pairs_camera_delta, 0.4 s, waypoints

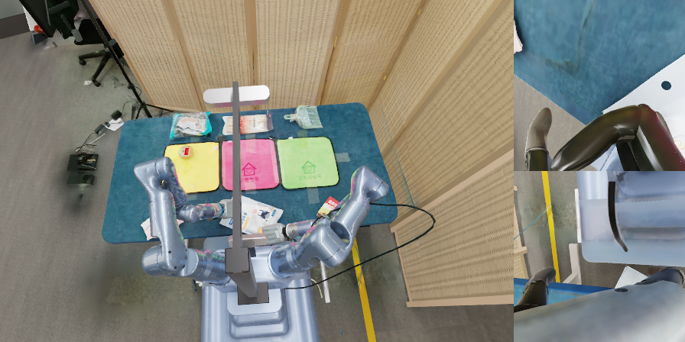R 92 300 1200, 26 44 86, -97 15 21, 104, tips 4 67 145, 4 161 145, -14 84 91, -31 83 84, -45 82 69. L -165 206 1236, -43 57 70, 81 -10 58, 102, tips 12 64 141, 20 157 143, 32 81 98, 42 80 77, 56 83 63. Camera 1236, -2 -46 -89

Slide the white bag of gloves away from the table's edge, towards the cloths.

R: position x=+22 y=-28 z=+15 rotation rx=+0.5 ry=+0.2 rz=-0.2 | L: position x=-2 y=+4 z=+0 rotation rx=-0.6 ry=-0.3 rz=+0.0 grip=+1 index index_x=+0 index_y=+0 index_z=+0
